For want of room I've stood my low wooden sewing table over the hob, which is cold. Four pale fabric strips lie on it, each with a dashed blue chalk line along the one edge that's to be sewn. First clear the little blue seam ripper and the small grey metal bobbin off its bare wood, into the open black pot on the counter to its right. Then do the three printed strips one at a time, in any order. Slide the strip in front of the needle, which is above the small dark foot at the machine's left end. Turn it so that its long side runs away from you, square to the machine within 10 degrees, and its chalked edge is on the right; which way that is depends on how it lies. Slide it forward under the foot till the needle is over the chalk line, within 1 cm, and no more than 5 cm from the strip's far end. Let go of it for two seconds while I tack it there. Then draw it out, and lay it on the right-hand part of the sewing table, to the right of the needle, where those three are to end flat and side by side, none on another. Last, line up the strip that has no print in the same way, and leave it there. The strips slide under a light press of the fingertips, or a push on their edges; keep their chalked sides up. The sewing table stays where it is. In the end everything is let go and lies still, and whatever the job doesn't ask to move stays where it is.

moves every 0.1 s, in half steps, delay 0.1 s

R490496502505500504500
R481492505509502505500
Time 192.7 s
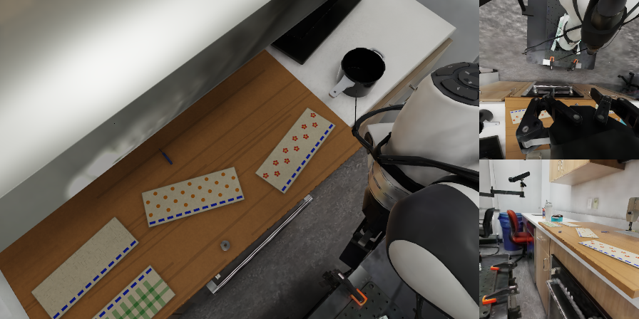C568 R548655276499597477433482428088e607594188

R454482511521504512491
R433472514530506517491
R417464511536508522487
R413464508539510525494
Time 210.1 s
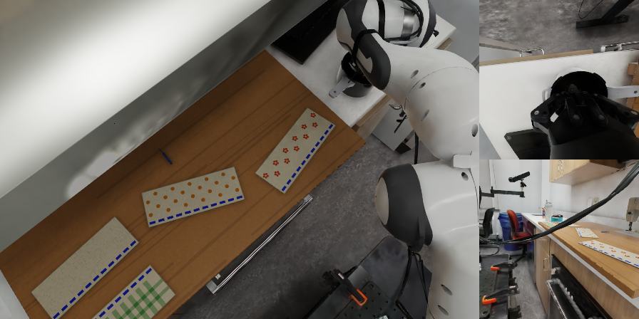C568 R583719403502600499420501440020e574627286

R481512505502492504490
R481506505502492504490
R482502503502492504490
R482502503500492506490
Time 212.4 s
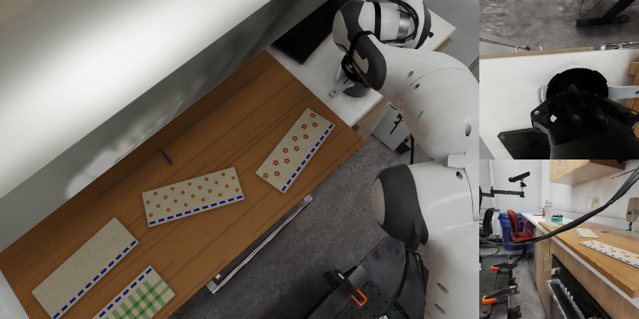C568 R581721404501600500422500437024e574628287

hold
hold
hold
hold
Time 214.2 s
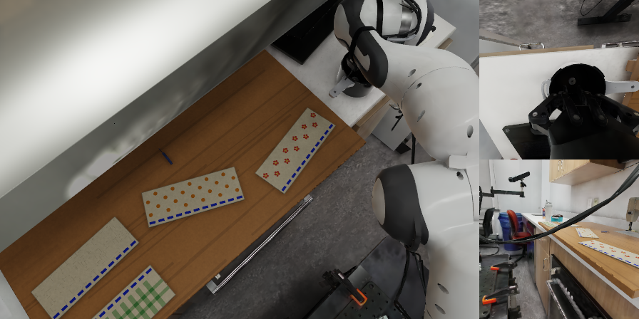C568 R581716406501600501422501437030e574627286

R479406472
R463420463
R441450453
R428474442496504499500
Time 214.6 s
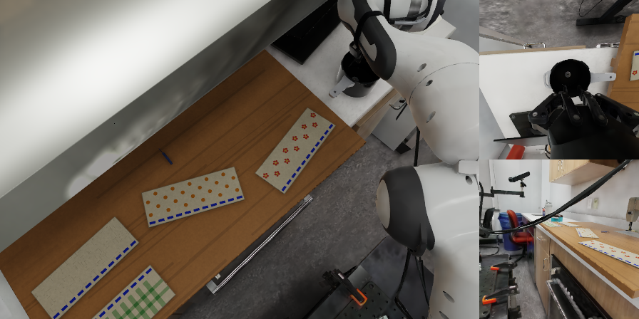C568 R577703405500600502423501436030e573623284

R422490434494504498500
R423496430494506498500
R427496431497506497500
R429496432498506496500
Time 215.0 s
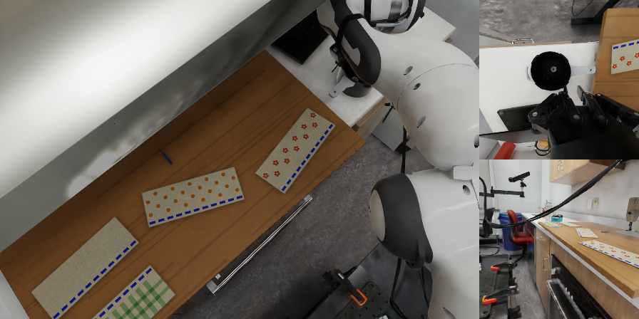C568 R565701400499600500423499436030e569619281

R430494431500504494500
R430494431500504494500
R429494432500504494500
R429494432
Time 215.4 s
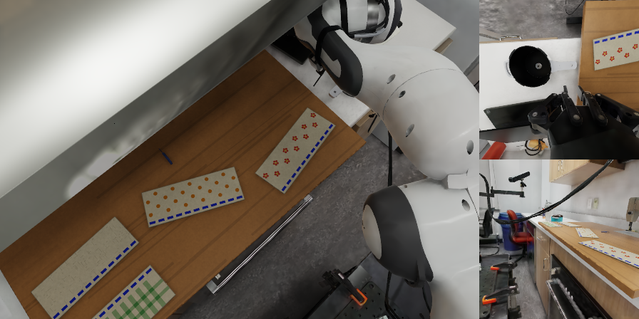C568 R551702393499600500423499436030e564614276

R429494432501504496505
R428494434501504496505
R428494434
R428494434
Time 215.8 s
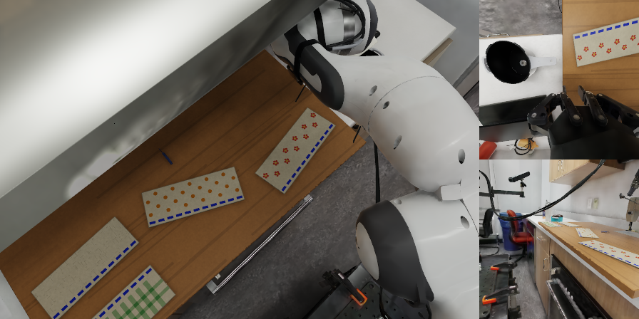C568 R540702388499600499423499436035e560611272

R428494437
R428494437
R429494438
R428494440
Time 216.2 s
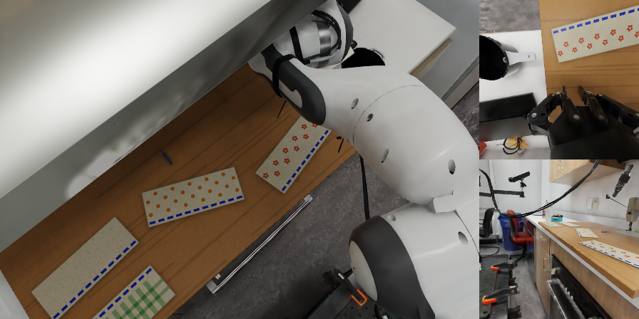C568 R525702380499600499423499436035e556608267

R430494441
R430494441
R430494441
R430492441
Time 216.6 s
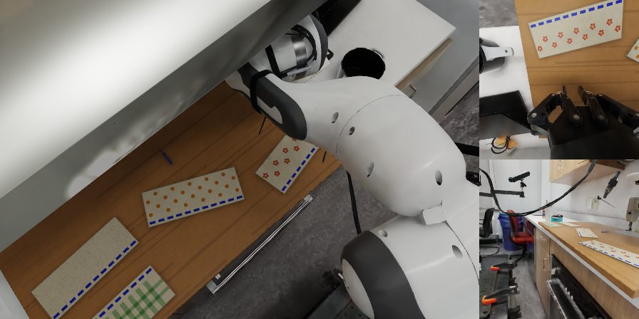C568 R512703374499600499423498436035e553607265

R430492444
R430492444
R431494445503504497505
R431494445503504497505
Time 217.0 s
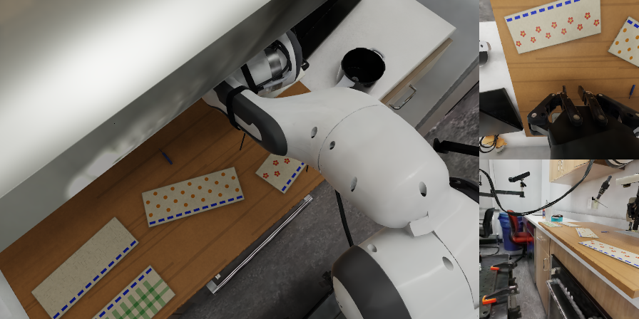C568 R499703367499600499423498436036e550606262

R433494446
R432494448
R430494449504502495500
R429494451504502495500
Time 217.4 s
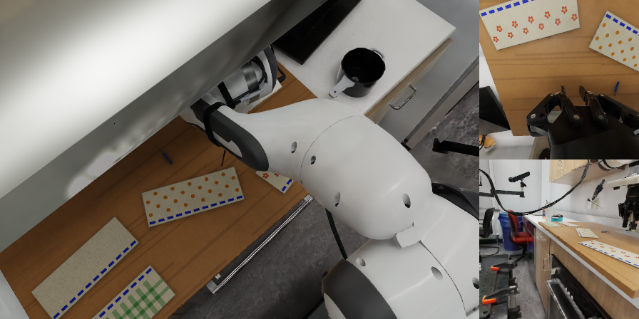C568 R487703360498600498423498437040e546606260

R428494452504502495500
R427494457504504495500
R426496461504504495500
R424498463502504494500
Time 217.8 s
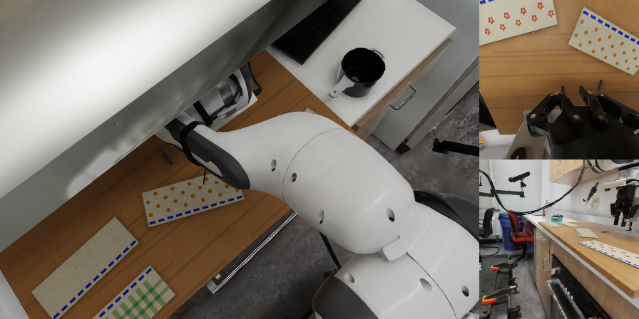C568 R475703352498600499423498436040e543607258

R425500465502504494500
R430502468502504494500
R450500476501502493500
R461500481501502493500
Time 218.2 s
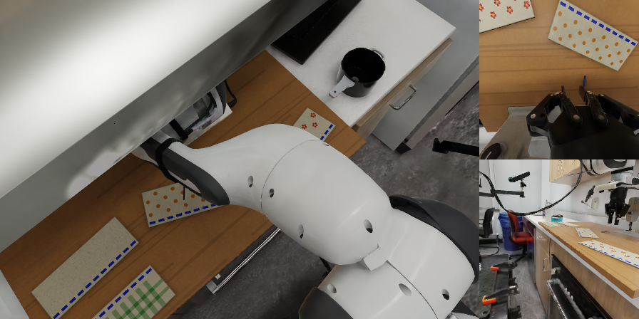C568 R462703347497600499423498436040e539608257

R470498483501504493500
R474496484501504493500
R479496485501504493500
R482496487501504493500
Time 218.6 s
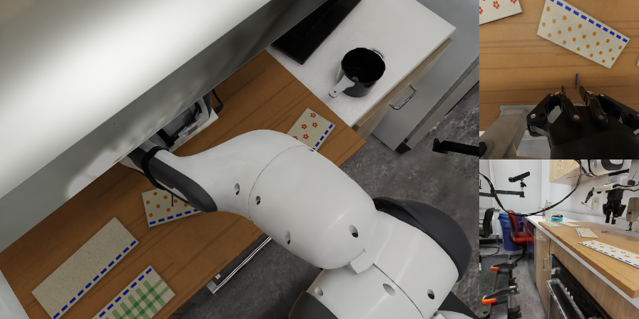C568 R456703344497600499423498436040e536610257

R488498490501504493500
R489498491501504493504
R491498489501504493500
R491498489501502493500
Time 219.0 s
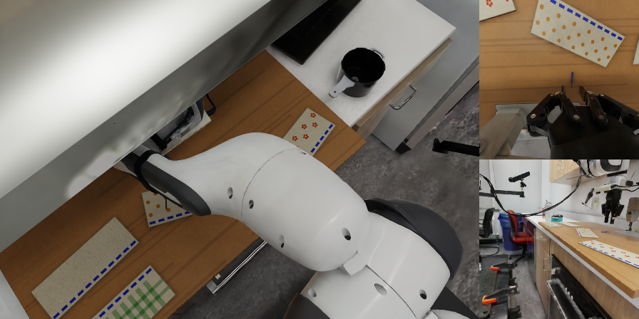C568 R453703343498600499423498437040e535611257

R491496489501502493500
R496496492501504493500
R501496493501504493500
R504498495501504493500
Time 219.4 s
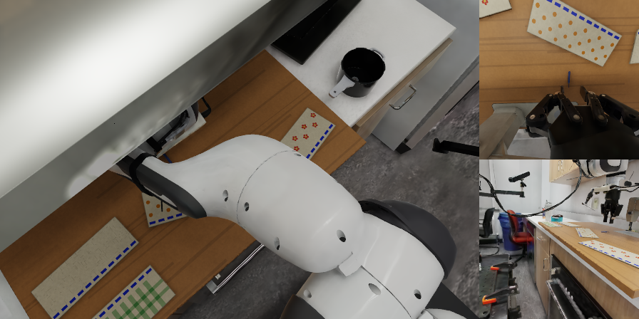C568 R451703342498600499423498436044e534612257

R507498495501504493500
R507498495501504493500
R507496495501502493500
R505496497
